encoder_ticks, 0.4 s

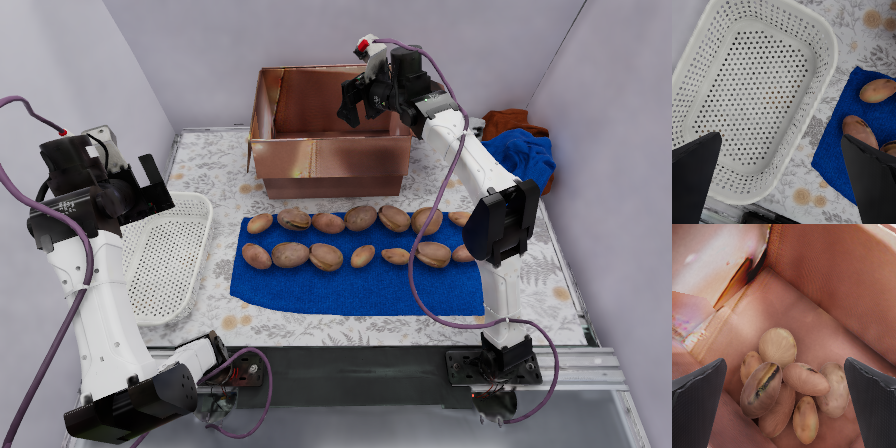R joints 23 127 128 -23 -21 -6, 553 -7 281, 66 66 -35, 70 -71 -2, 84. L joints 22 64 83 -62 -1 0, 249 410 303, 68 29 -68, 39 -92 0, 90. Camera -126 23 852, 51 2 -86, 0 -100 -2
2313,3492,3502,1789,1814,1977,84,2302,2775,2994,1344,2040,2044,90

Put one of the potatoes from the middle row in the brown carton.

2284,3355,3361,1750,1856,2004,84,2137,2760,2886,1364,1904,1845,80
